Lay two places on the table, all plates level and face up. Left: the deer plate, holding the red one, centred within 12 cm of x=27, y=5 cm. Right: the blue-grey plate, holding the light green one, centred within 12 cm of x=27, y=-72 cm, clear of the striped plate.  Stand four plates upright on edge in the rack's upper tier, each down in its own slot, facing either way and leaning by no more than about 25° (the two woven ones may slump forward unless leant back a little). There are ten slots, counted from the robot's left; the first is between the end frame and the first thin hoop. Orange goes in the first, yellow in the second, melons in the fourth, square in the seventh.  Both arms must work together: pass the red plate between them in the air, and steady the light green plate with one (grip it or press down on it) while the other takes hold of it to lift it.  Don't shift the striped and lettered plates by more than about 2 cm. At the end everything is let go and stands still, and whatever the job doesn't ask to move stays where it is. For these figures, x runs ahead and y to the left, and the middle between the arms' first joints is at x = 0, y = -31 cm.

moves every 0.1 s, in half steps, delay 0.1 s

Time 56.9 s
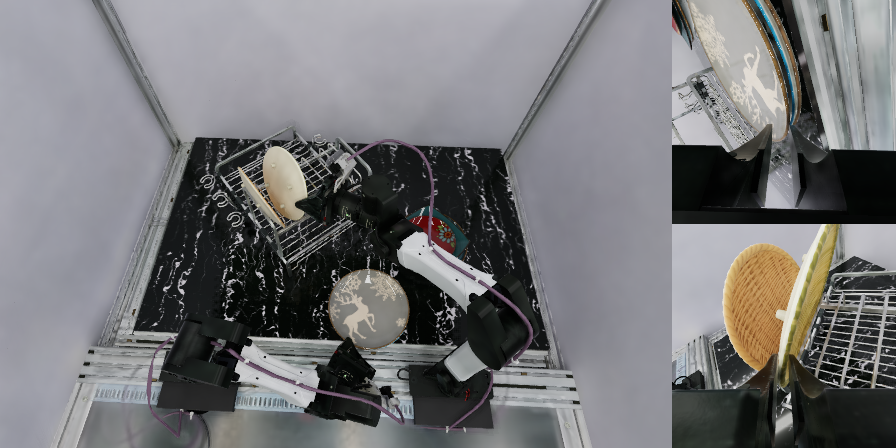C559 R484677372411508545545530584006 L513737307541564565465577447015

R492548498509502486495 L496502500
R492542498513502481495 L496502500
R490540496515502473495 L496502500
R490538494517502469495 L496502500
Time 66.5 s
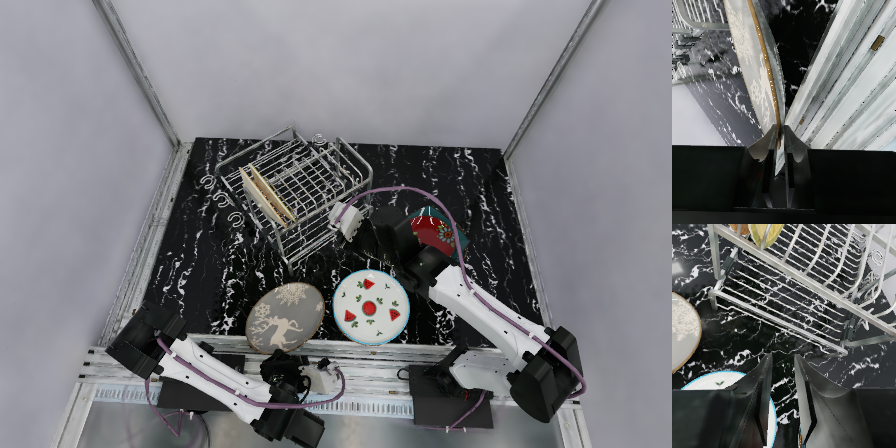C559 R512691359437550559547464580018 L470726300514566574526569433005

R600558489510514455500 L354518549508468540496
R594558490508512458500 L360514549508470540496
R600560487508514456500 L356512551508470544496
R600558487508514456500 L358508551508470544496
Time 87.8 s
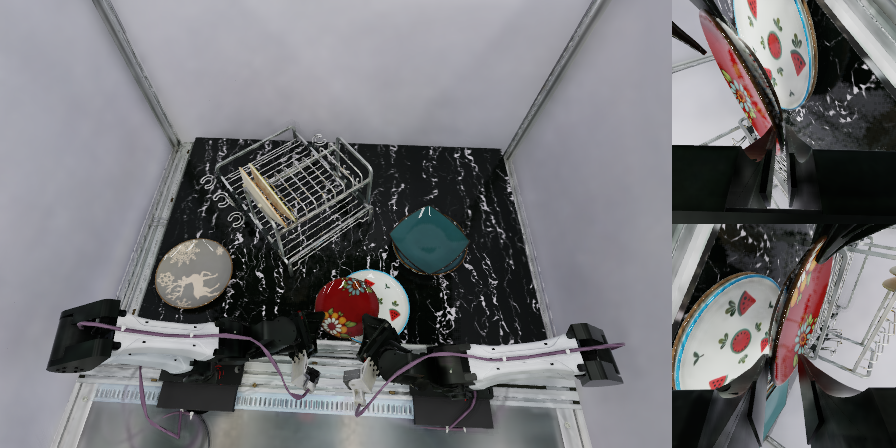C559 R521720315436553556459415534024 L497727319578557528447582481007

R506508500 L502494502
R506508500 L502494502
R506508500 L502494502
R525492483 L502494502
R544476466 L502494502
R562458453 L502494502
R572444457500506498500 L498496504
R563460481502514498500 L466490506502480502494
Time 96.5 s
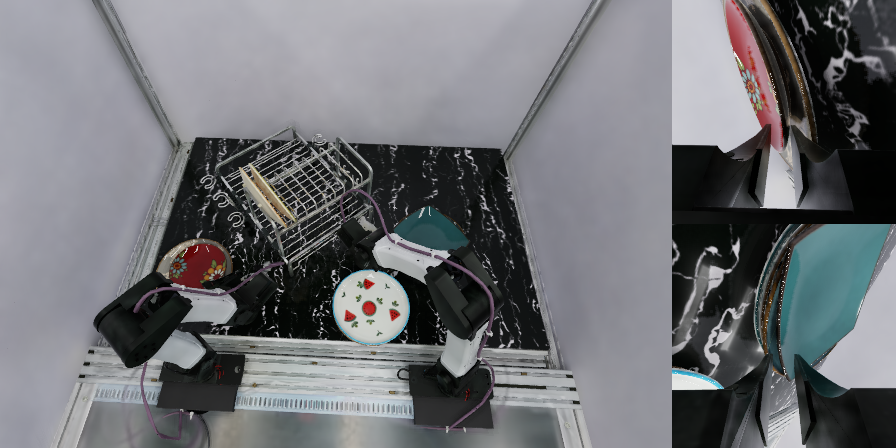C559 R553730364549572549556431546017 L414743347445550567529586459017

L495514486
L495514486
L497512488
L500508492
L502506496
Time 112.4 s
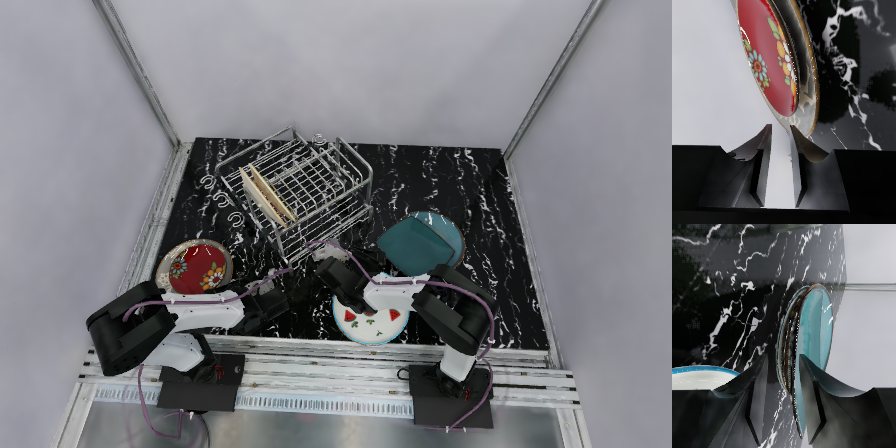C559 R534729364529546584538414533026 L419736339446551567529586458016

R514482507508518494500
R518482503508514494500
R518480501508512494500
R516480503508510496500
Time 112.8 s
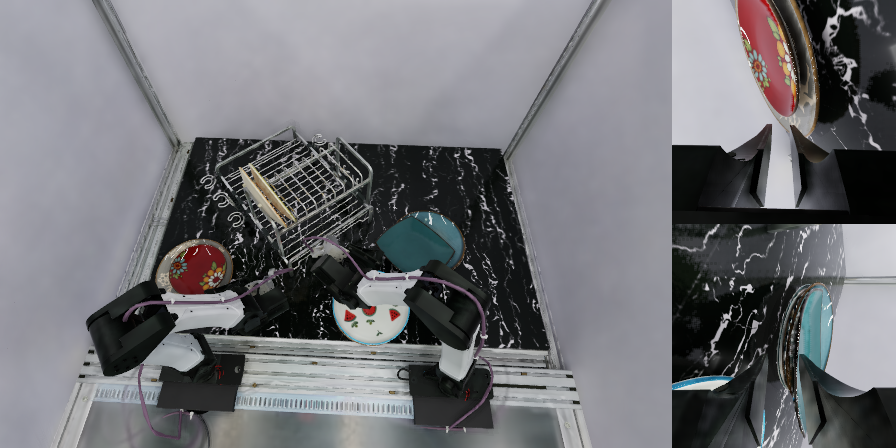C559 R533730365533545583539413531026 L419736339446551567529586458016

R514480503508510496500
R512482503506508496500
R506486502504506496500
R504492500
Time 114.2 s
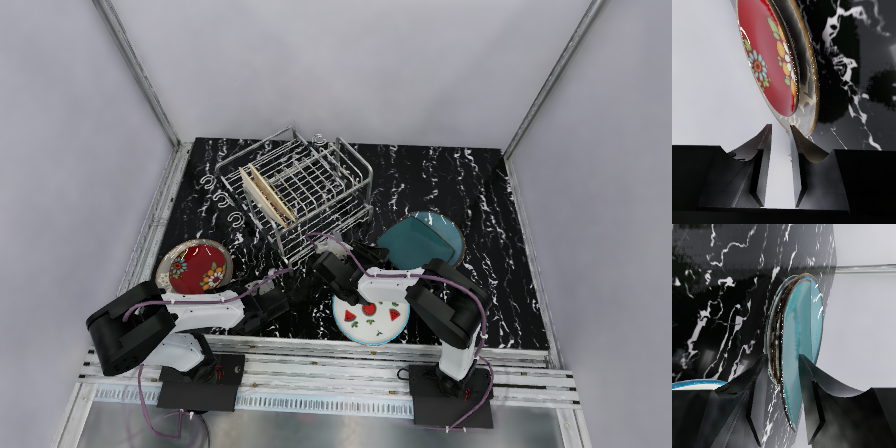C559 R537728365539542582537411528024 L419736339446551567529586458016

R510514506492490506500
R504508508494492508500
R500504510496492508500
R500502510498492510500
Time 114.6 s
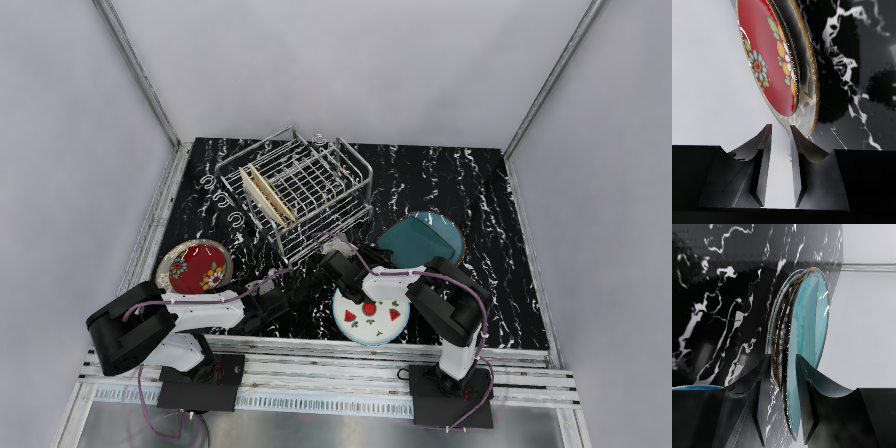C559 R541731366540545580536412532020 L419736339446551567529586458016

R502504510498492510500
R500506506498492508500
R494500506498492508481
R490496504500492510481
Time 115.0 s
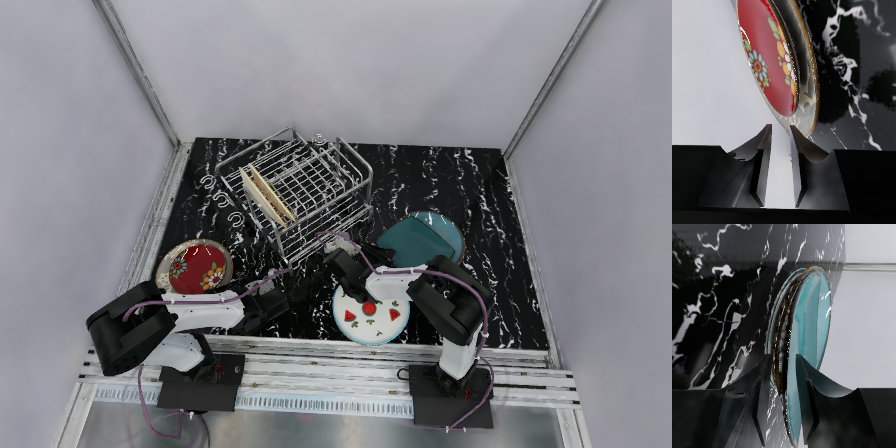C559 R542732367540545580536412532015 L419736339446551567529586458016

R490498502498492508489
R490496502498492508493
R490496500498492506493
R490496500498492506493
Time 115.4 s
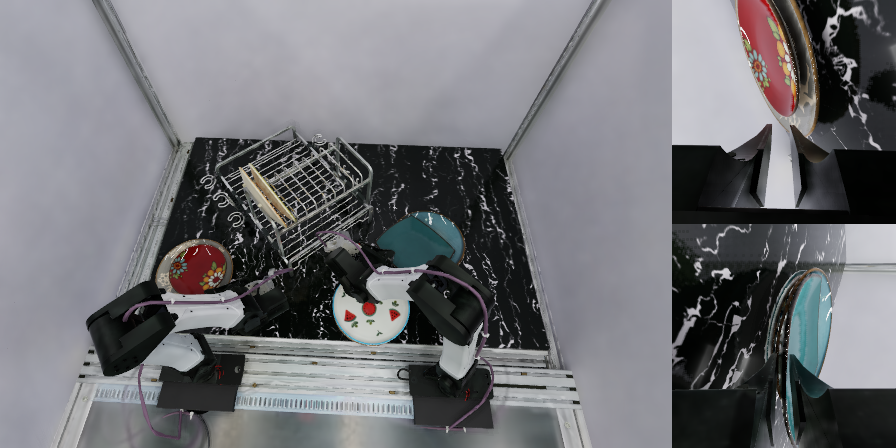C559 R543732368539546580537413532008 L419736339446551567529586458016

R490498500498494506493
R492498502500496504493
R492498504
R492498504
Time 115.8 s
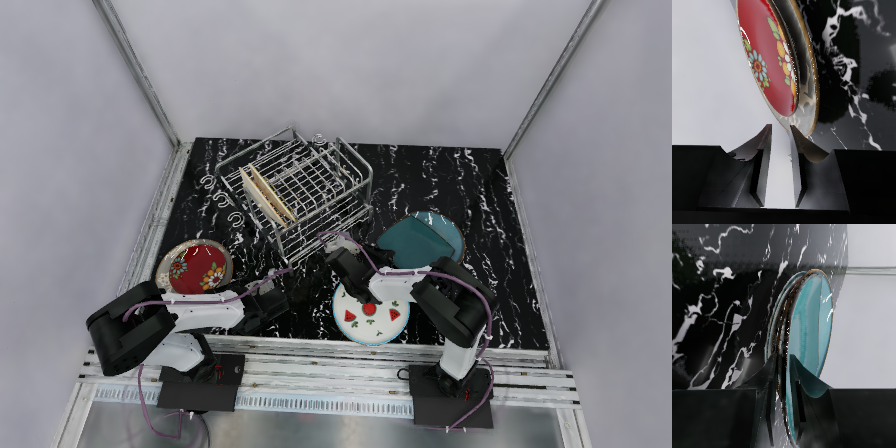C559 R542732367537547580538414533008 L419736339446551567529586458016

R494498504
R496498502
R496498502
R496498502
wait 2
R498476502514500493493
R498454502525502485493
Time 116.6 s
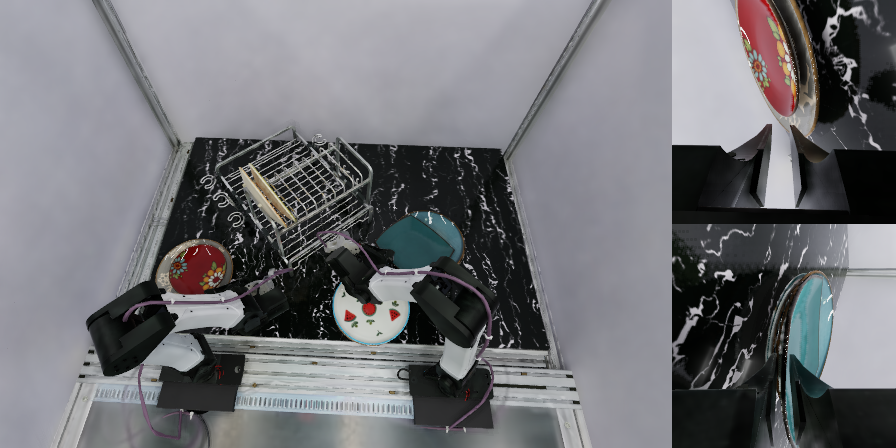C559 R542732368536547581538414533008 L419736339446551567529586458016

R500430500531502483493 L525486489494510498500
R506410494533504480493 L551474476490520494500
R520402491531510481493 L561468471488524493500
R529384489527514489493 L577468468487524487500
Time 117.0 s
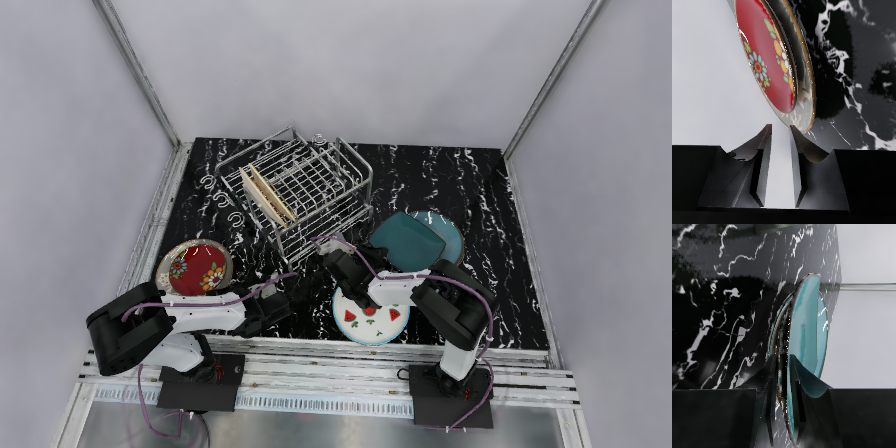C559 R537728368529543586537413531008 L422734337450553569525584453016

R535374484524514495493 L574472464485520489500
R535374480518514497493 L576476460484522491500
R531376481512512503493 L582482460486522493500
R525384483504508510493 L582488460486520495500
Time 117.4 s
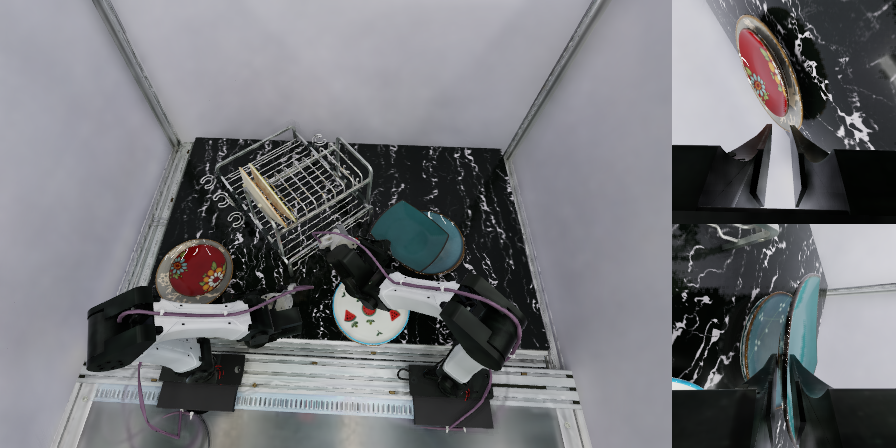C559 R537714367525538589542413525008 L435730333465560572522580444016

R519390483501506516493 L586494460486520497500
R519420485498506510493 L565496471490514496500
R517426487499506512493 L567498471492514496500
R518430489497504514493 L571500471492516496500
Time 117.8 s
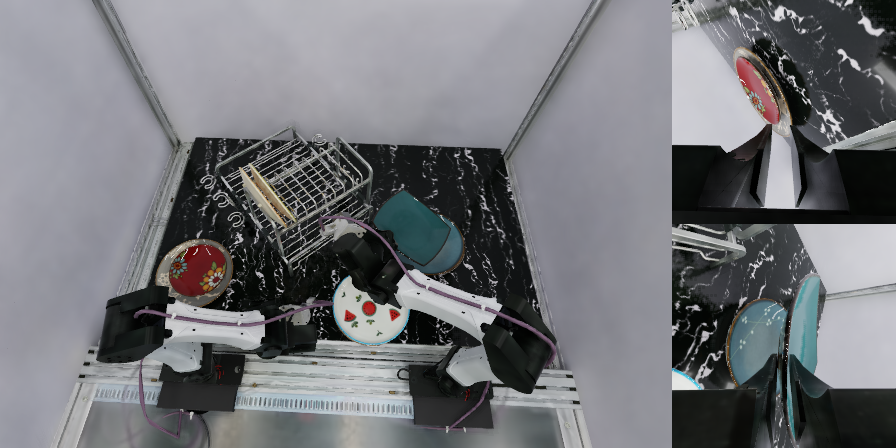C559 R537700365518540590552418526008 L447729329474565572516576437016

R516420491497502520493 L590500466492520496500
R518422495501504518493 L577500470494516496500
R516412501503506522493 L577500470494516496500
R514416501503504522493 L579502468494520498500
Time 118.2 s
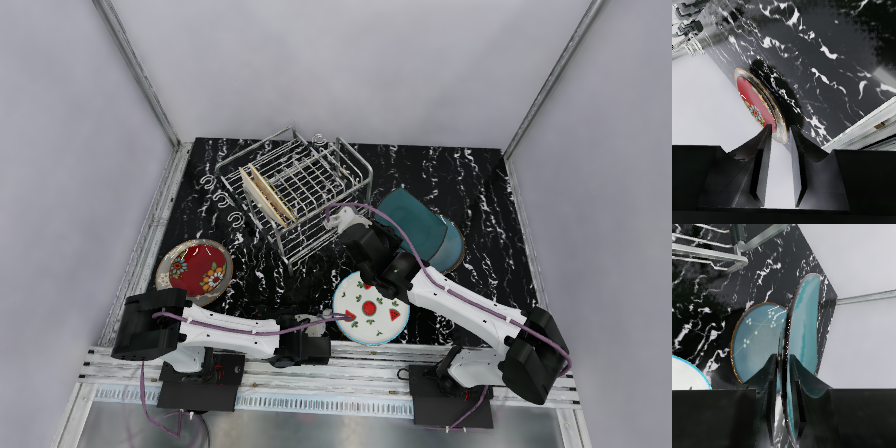C559 R536692364510546588559426532008 L457729325481567572510574433016

R510410504501502526493 L594500463492524498500
R512422503505504522493 L579500470494520498500
R510412506507504526493 L581500468492522498500
R506410508507502528493 L584500466492524498500
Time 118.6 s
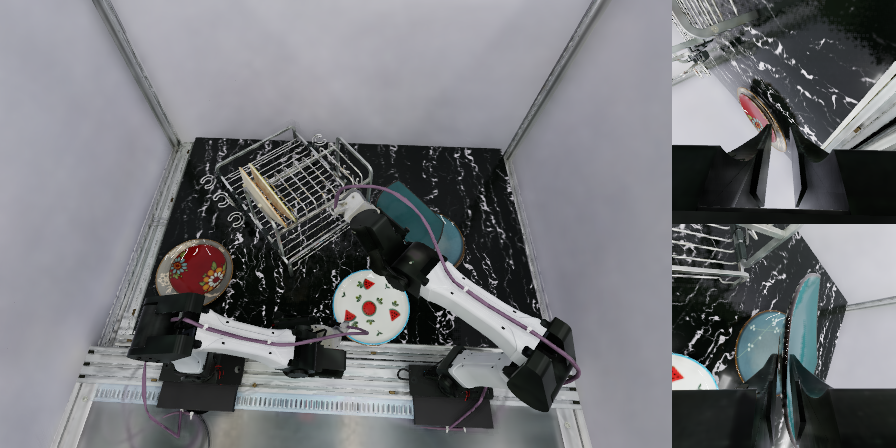C559 R536683364502549587566434535008 L468729321488569572504572431016

R503400512508502532493 L600498459492530498500
R502410510509502528493 L584500466494524498500
R498404510509502530493 L582502466492526498500
R495400512510500532493 L584502466492526498500
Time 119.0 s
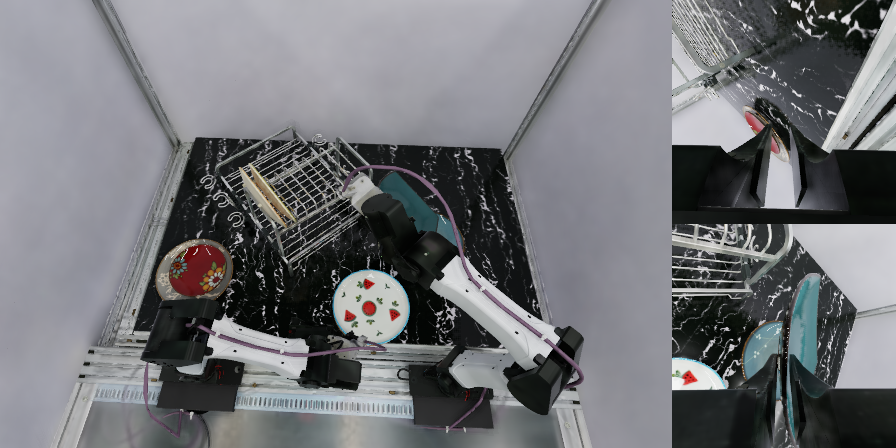C559 R535674365493549587573443538008 L480729317496571570496570429016

R491388516510498536493 L600502459490532498500
R493404518512502531493 L588502464492526496500
R485410521510500532493 L588508464492528496500
R477416523505496530493 L590512466490528496500
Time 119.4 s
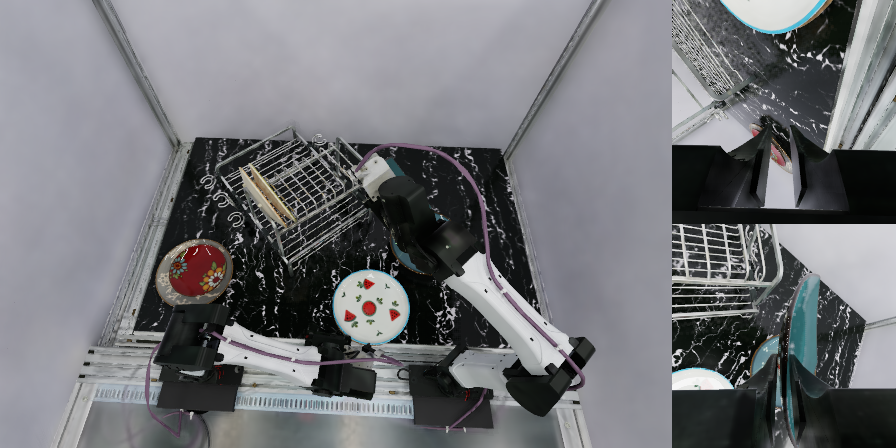C559 R534661365483545587579453540008 L491728313504573568487568428016

R471406529504494534493 L604514461488532497500
R475414529507496530493 L590514466490526496500
R471414529508496532493 L592516466490528494500
R467416530506494534493 L594520465490528494500
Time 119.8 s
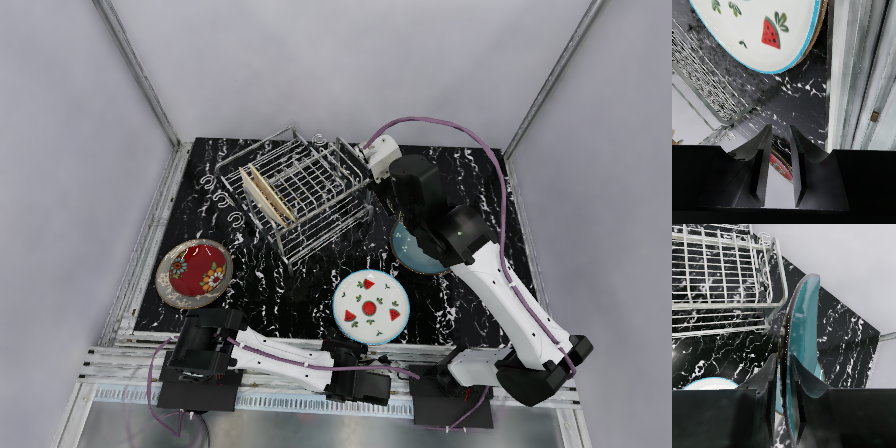C559 R531651367473544586582464544008 L501730310511576564478565427016

R462406536506492538493 L608526461488532493500
R468416534508494534493 L594522465490526492500
R462414534508490536493 L567514471492520492500
R454412538506488540493 L543506476494512494500
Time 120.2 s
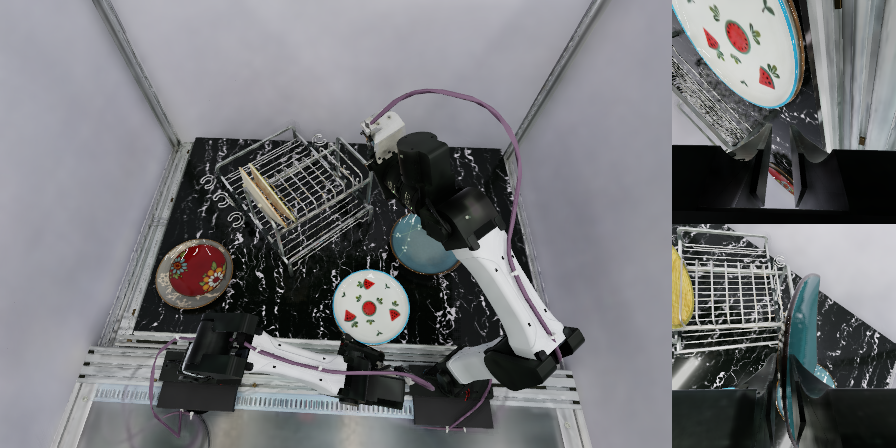C559 R526643370464541584583474549008 L512733308518578560470562428016

R452412542506488540493 L531500481496508492500
R442414553504484546493 L529500481496506492500
R435420557502478550493 L527502481496506492500
R446434549502482544493 L525502481496506494500
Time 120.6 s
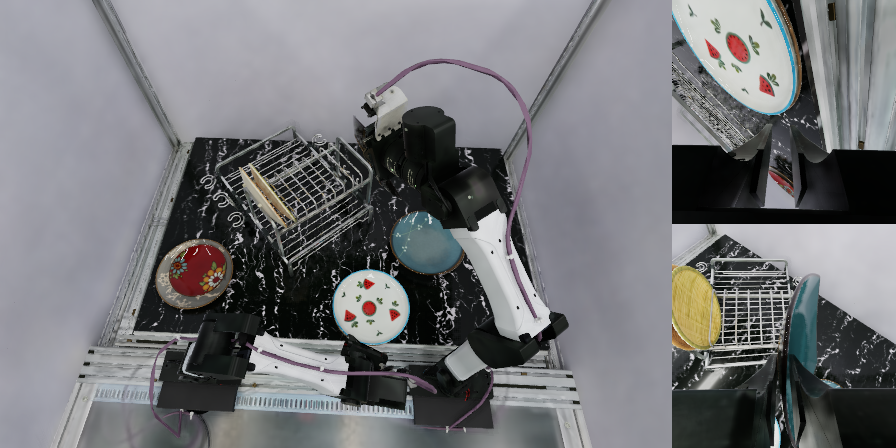C559 R520635376452537580582488555008 L513734307519579559469562428016

R442446553502480544493 L523502483498504494500
R444454549502478542493 L516502489
R444446551504478544493 L508502496
R448442553508482544493
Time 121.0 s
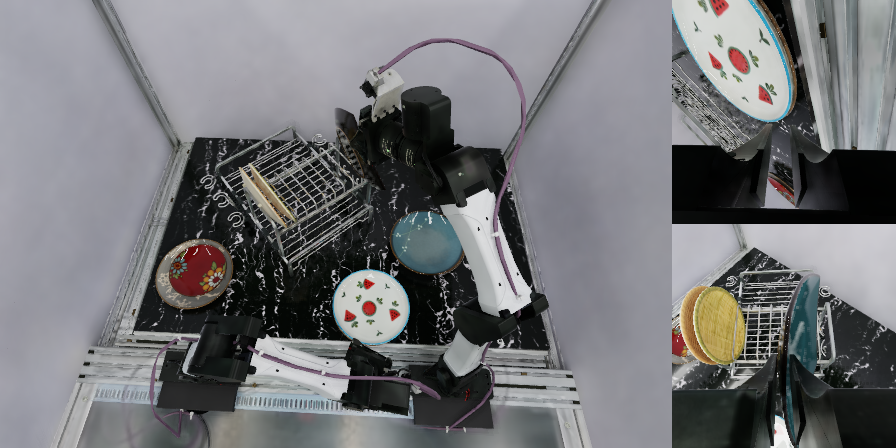C559 R514636382441536572578504562008 L516734305523579557468561428016

R454438546512484541493
R460436538516488537493
R466432534518490533493
R472434533517492531493
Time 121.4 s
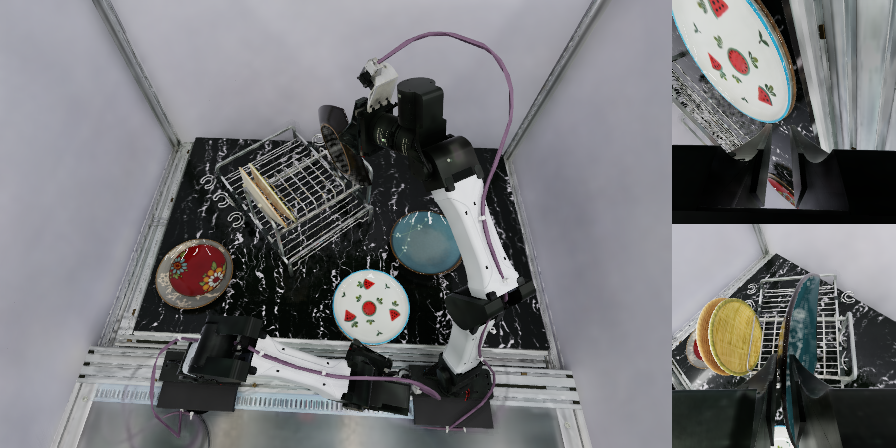C559 R509637387433533566573516567008 L517734305523579557468561428016

R474440535515492529493
R478442535515494527493
R480440533517494527493
R481438529519494525493
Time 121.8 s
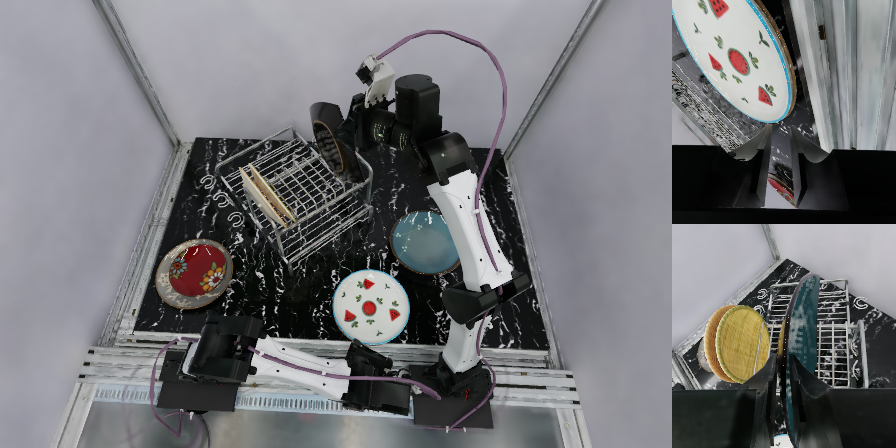C559 R506638390429531563570522568008 L517734305523579557468562428016

R485434523519496523493
R487436521519498521493
R489440519519500519493
R493440518519500519493
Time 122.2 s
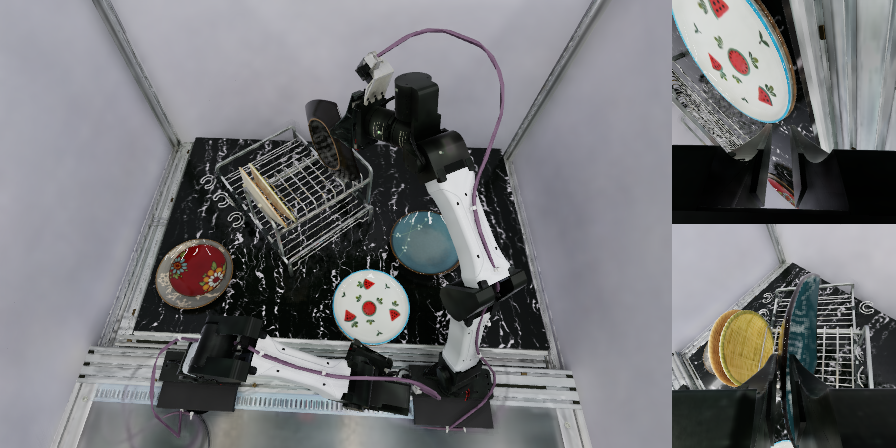C559 R505638391426528562568524570008 L517734305523579557468562428016

R493440516519500517493
R493442516519500517493
R495446516519500515493
R495452514517500513493
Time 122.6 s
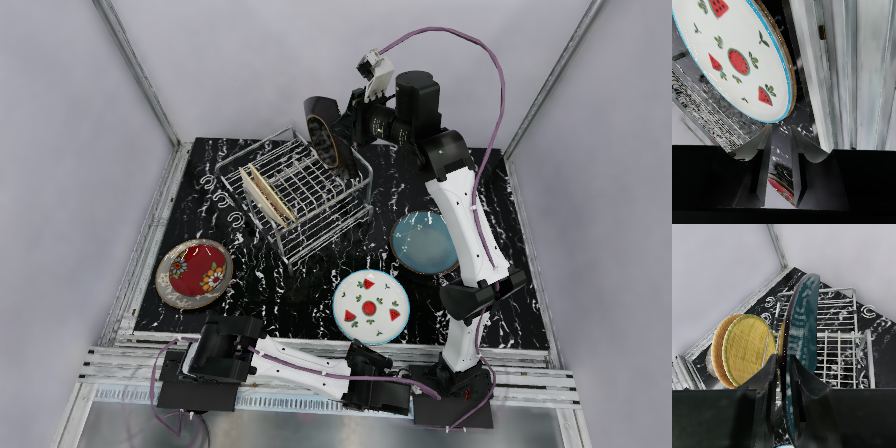C559 R504636392426525562567525570008 L517734305523579557468562428016

R496460510514500509493
R498470508512502505493
R498482504508500504493
R500494502
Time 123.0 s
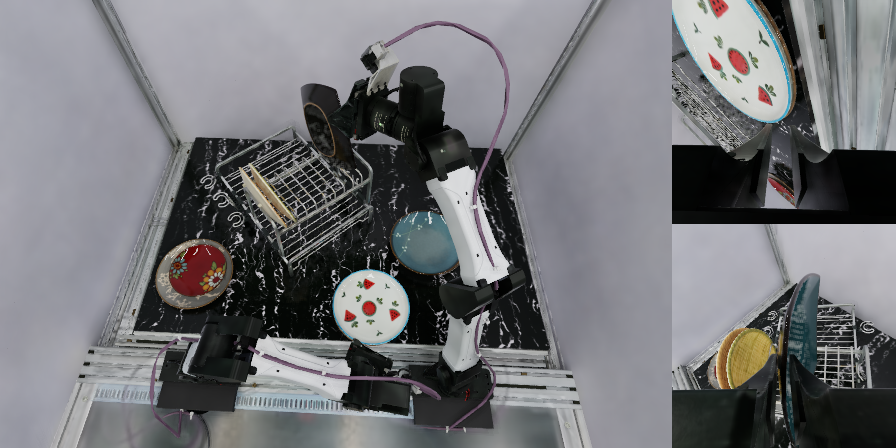C559 R503631393425518563566524572008 L517734305523579557468561428016

hold
R500506500
R502508500
R502508500
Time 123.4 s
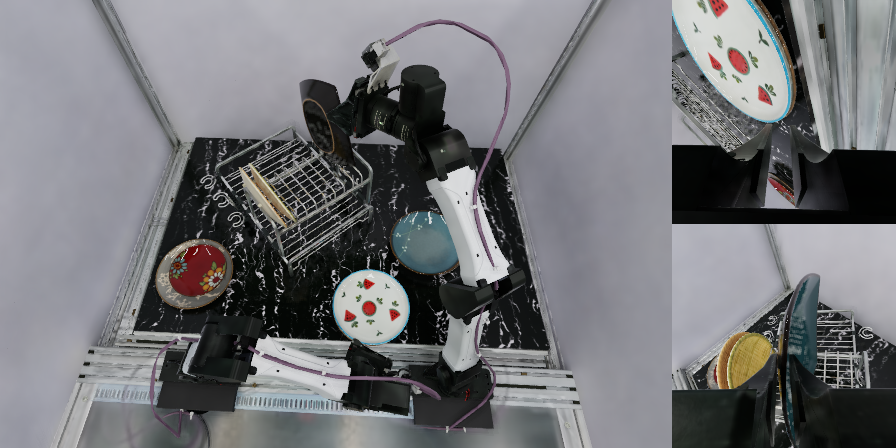C559 R503629394424516563565523572008 L517734305522579557468561428016

R502508500
R502508500
R502508500
R502508500
R502504498
hold
R502498496
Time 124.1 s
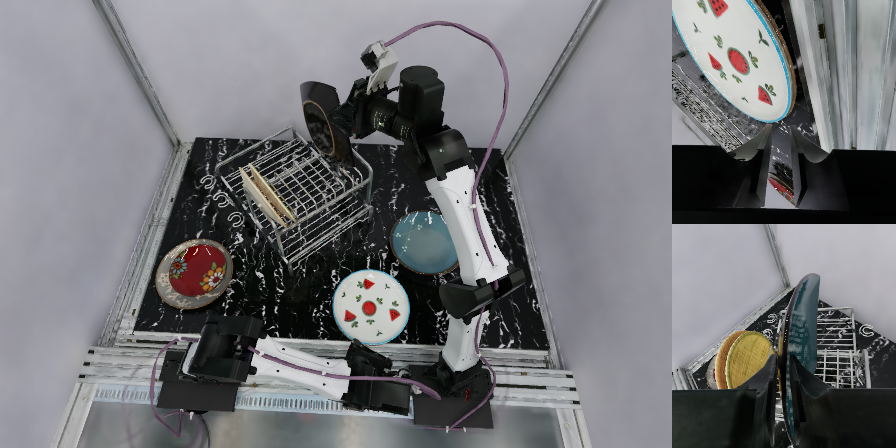C559 R503631394424517563565523572008 L517734305522579557468561428016

R502498496
R502498496
R502496496
R502496496
R502496496
R502496496
R500498496
R496508500500500498493 L502512506
R492518502498498496493 L505522512
R492518502 L504522510
R492516502500496494493 L505528512
R490520504500494494493 L503530516
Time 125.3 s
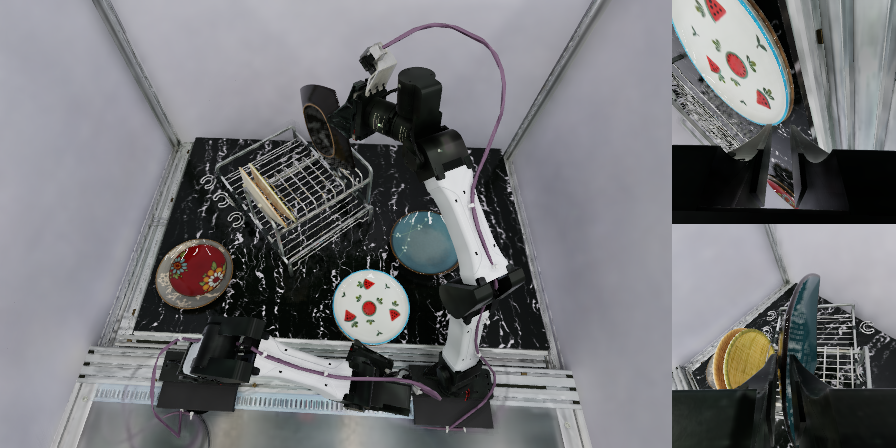C559 R503633395425519563566524572008 L517735305523579557469562428016

R488524505500494494493 L501530518
R488522505500494494493 L497528516
R484526507498494494493 L493526514
R484528509498494494493 L493522512
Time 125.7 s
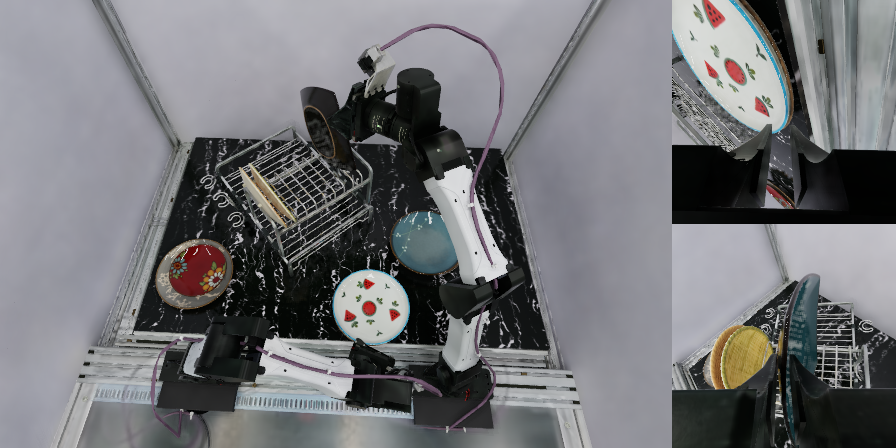C559 R503634395424520562565522572008 L519738306524579557471562427016

R482532511498492494493 L493522514
R482536511496492494493 L493524514
R483536513496494494493 L493522512
R483536513494494494493 L490520510500504506500
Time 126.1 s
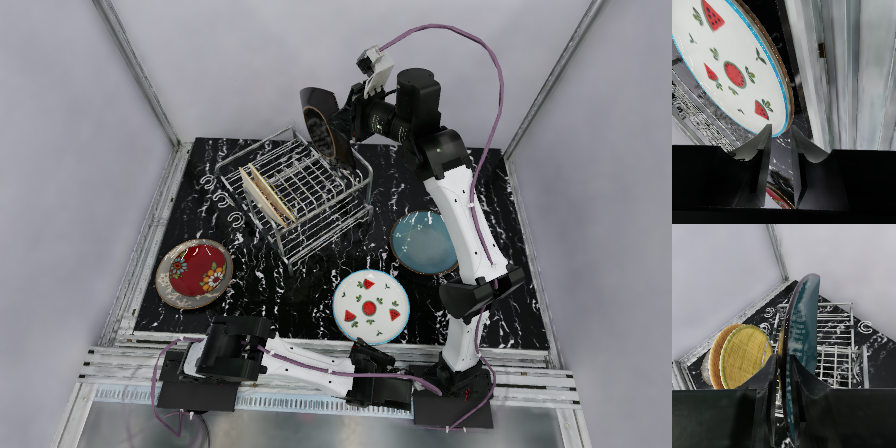C559 R503634394424520562565521573008 L519739307524578557471562427016

R483536515494496494493 L490516508500504506500
R483536513494496496493 L490516508
R485532513494496496493 L490514508
R485528513496496496493 L490514508
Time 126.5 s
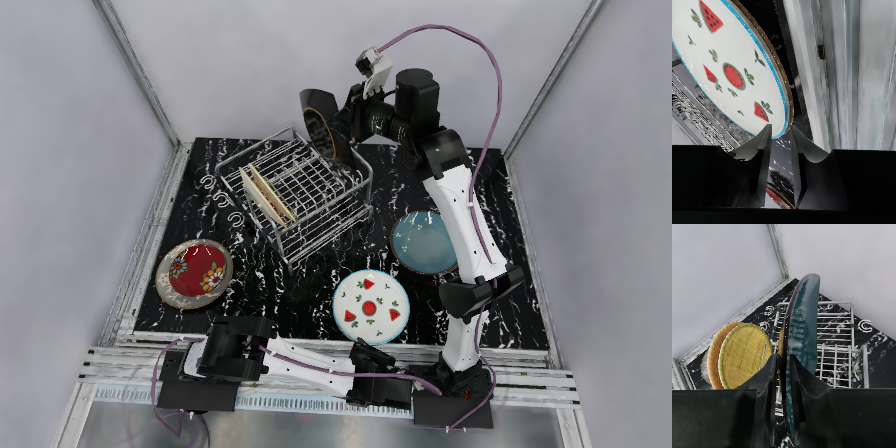C559 R503635395424521561565521573008 L519739307524578557470562428016

R484524511496496496493 L490512506
R488518507 L494508504
R492504500 L498504500
R498486492
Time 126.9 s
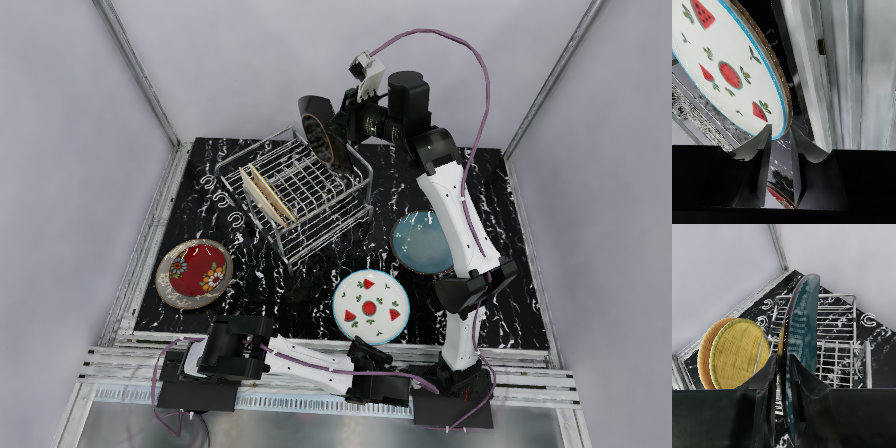C559 R501641397424526560565522573008 L518741308523579558468562428016

R501474488506498504493
R502476492506498504493
R502486494
R504488496
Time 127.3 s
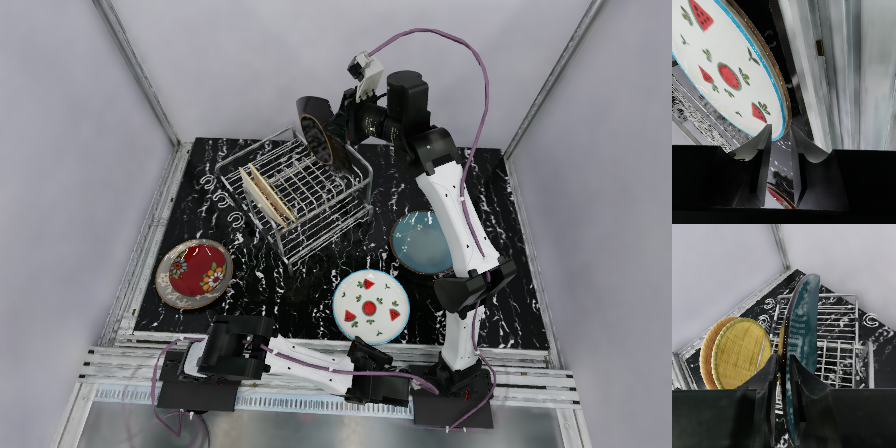C559 R500640397423525559564522574008 L518741308523579557468562428016

R504488496
R504488498
R504488498
R504490498
R504490498
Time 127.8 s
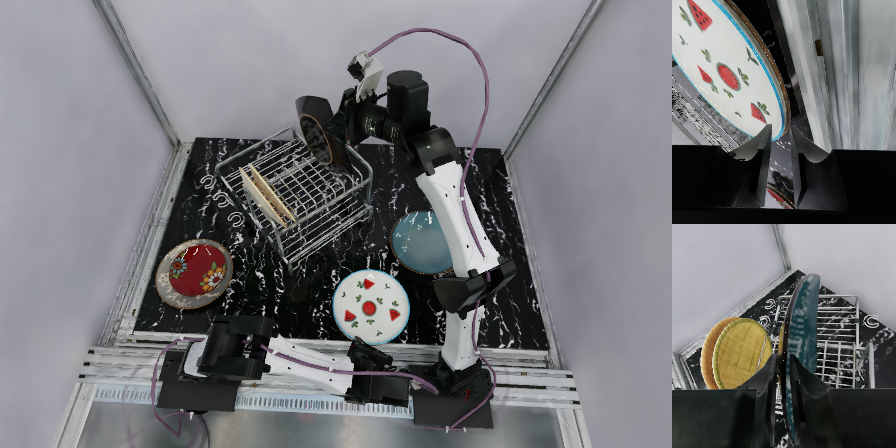C559 R500640397423525559563522574008 L518741308523579557468561428016

R504492496
R504494496
R504496496
R504498498
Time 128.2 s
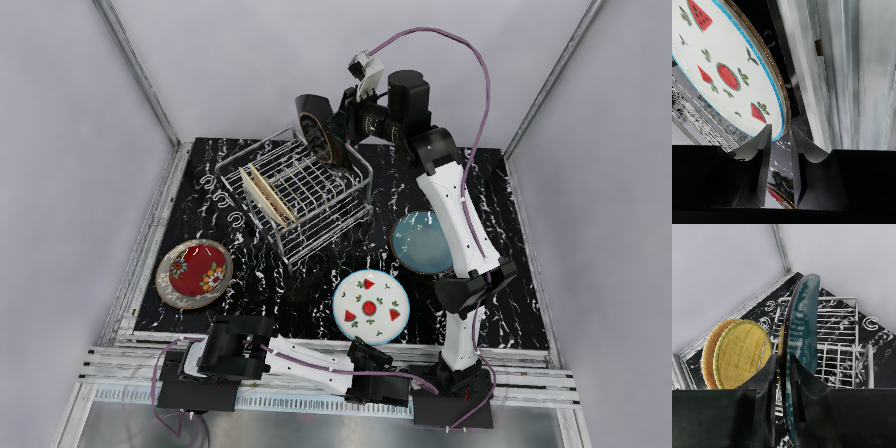C559 R500639396423523559563521575008 L518741308523579557468561428016

hold
R500506502
R498508504
R498508504
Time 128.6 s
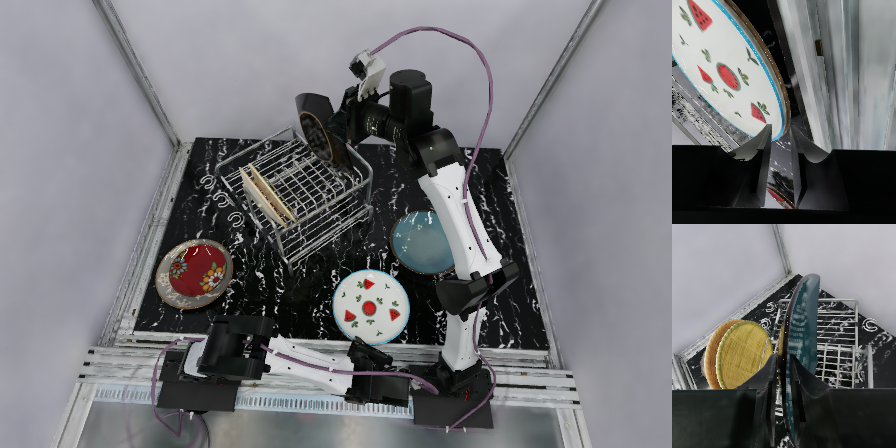C559 R501638396422523559563521575008 L518741308523579557468561428016

R500508504
R500508504
R496520506494502496493 L500504504
R492530508492500494493 L500510508
R491542512488500493493 L503516512
R491554516485502489493 L507518514
R489564521481502487493 L510516508
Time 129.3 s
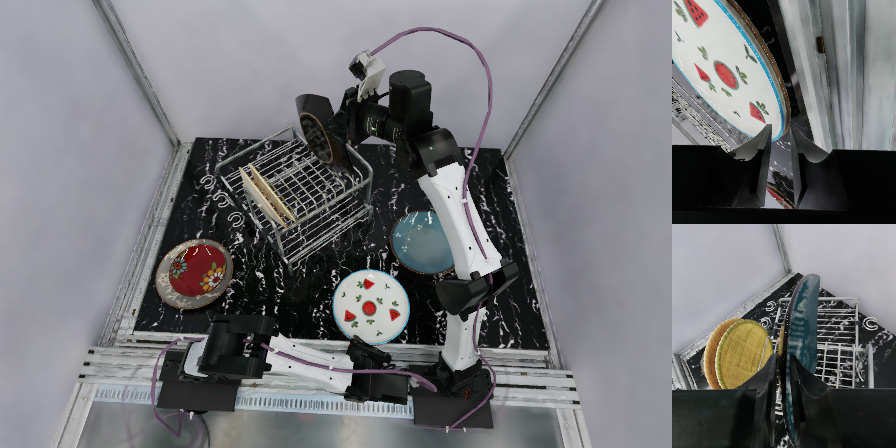C559 R501638396423524559563521575008 L517742309522579557468561428016

R487574527481502485493 L510514502
R487580529479502485493 L508514498
R491584526479502485493 L506514496
R495582524479502485493 L504514496500502500484
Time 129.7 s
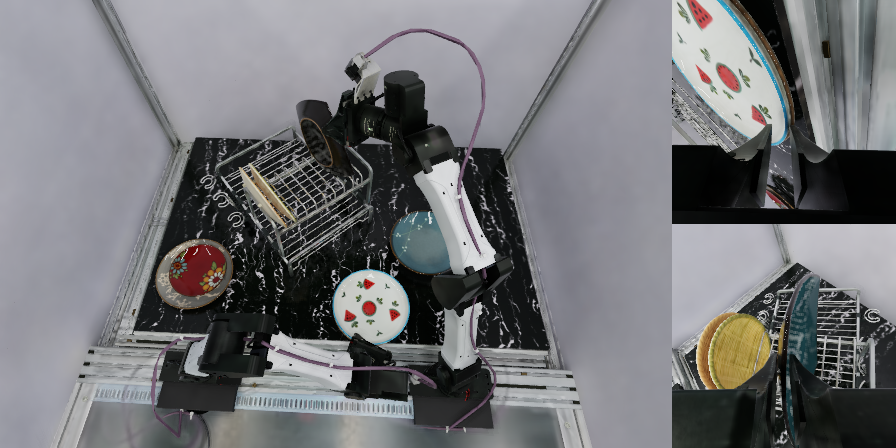C559 R500644397423529557564523574008 L518742310523579557469562428016

R497578524481502485493 L504514496500502502484
R499576524481502485493 L504512496500502500490
R499576526483502485493 L506508498
R501576522483502485493 L506508498
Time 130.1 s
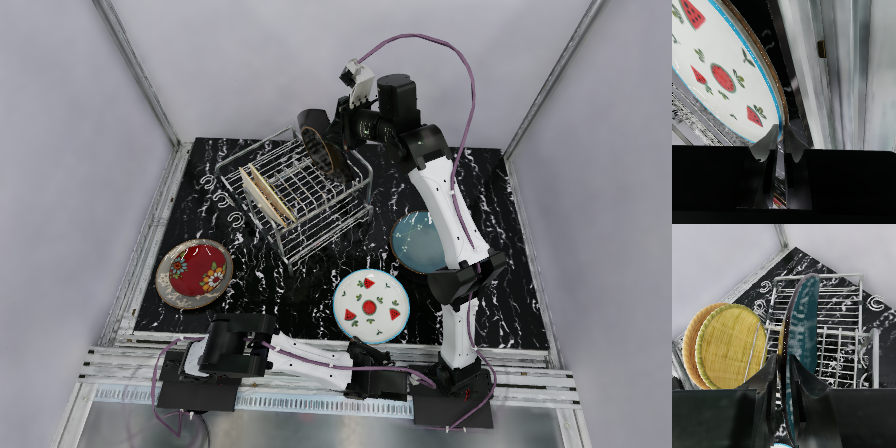C559 R499650399424535555564524573008 L518743310523579556469561427004

R501572518485504487493 L506508498
R501568516487504487493 L504508498
R501562514487504489493 L504506498
R501556514489504488493 L502506498
